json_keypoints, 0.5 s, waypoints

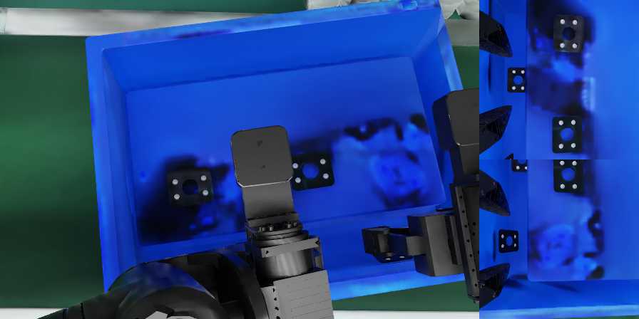R 503 -204 113, 16 1 -99, 15 -99 1, 67. L 480 -28 106, 22 3 -97, 15 -99 1, 68. Camera 438 5 712, 25 -1 -97, 1 -100 2
{"right": {"points": [484.6, -205.8, 231.6, 496.7, -161.1, 112.6, 509.9, -247.5, 113.6]}, "left": {"points": [453.7, -31.4, 223.5, 486.8, -71.4, 106.8, 473.5, 15.4, 106.2]}}

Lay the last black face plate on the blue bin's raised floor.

{"right": {"points": [485.7, -207.3, 222.2, 498.2, -161.7, 103.5, 511.7, -248.2, 104.0]}, "left": {"points": [455.0, -32.2, 210.7, 488.5, -71.1, 93.7, 474.7, 15.5, 93.9]}}
